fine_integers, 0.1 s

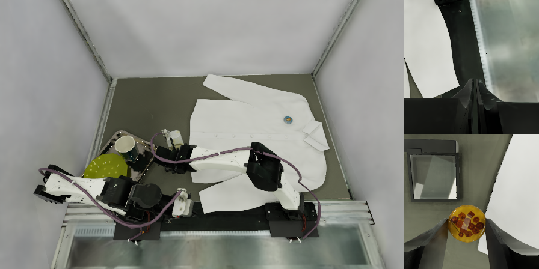R 192 133 71, 57 15 -81, 33 -94 6, 43. L -38 72 194, -14 -89 -42, -99 16 0, 3. Camera -174 21 953, 50 2 -87, 0 -100 -3
19234,13342,7079,-28928,-5224,-9528,4267,-3753,7176,19441,13799,-16171,8784,319

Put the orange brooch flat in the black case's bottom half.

19656,14944,8686,-28201,-4987,-10107,2618,-3706,7191,19198,13798,-16225,8791,232
